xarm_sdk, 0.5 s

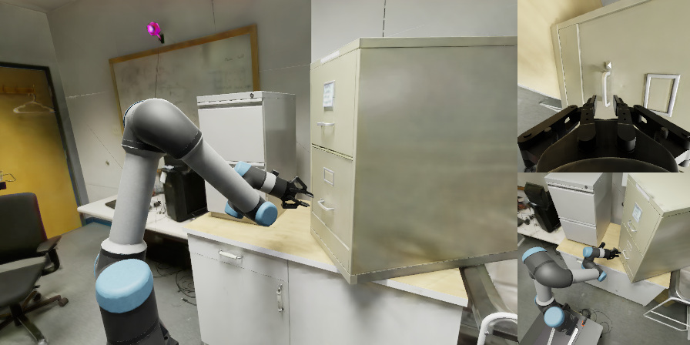R 611 -206 254, 58 -66 -47, 31 -36 88, 30. Camera -253 -555 592, 81 53 -24, 54 -84 -5
arm.set_servo_cartesian([611.0, -206.4, 254.2, 118.0, -0.2, 41.1])
arm.set_gripper_position(300)

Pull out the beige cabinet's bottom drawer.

arm.set_servo_cartesian([619.0, -215.0, 246.7, 118.2, -0.2, 41.1])
arm.set_gripper_position(302)
